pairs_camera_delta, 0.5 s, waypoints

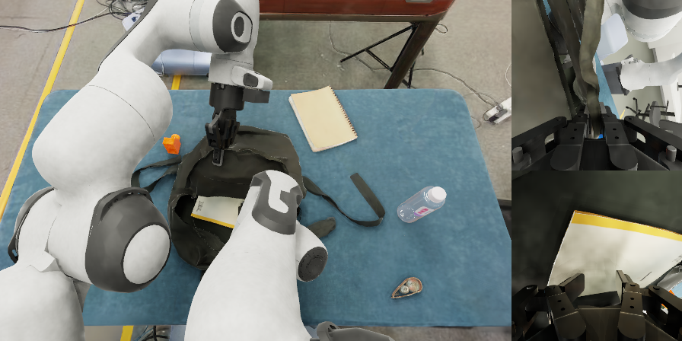R -8 98 860, -34 -22 92, -94 2 -34, 40. L -80 -32 695, -16 95 26, -34 20 -92, 8. Camera 861, -1 -39 -92

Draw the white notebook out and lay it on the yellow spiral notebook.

R: position x=+0 y=-4 z=+2 rotation rx=+1.5 ry=-0.4 rz=-0.4 | L: rotation rx=+0.0 ry=+0.0 rz=+0.0 grip=-8
